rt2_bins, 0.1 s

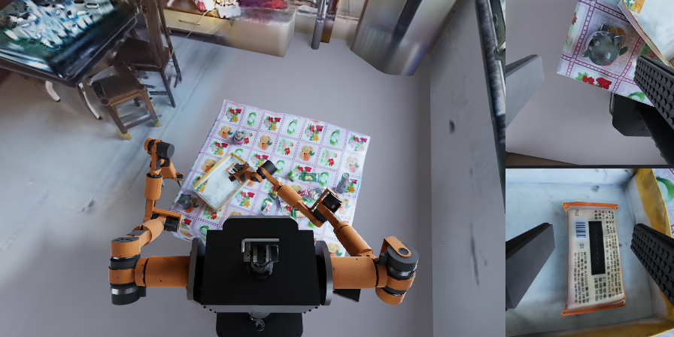R 613 127 59, 53 37 -76, 66 -74 11, 62. L 453 408 209, -2 1 -100, 1 -100 -1, 72. Camera -143 2 1418, 49 2 -87, 1 -100 -2

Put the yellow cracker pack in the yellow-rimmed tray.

0 127 128 133 128 128 129 38 128 128 128 128 128 128 2
